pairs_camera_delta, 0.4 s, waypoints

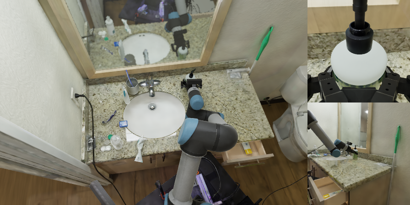R 246 -151 1355, 0 -55 84, 100 0 0, 63. Camera 1213, 0 -45 -89

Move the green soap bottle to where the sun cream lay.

position x=+0 y=-5 z=-10 grip=-40
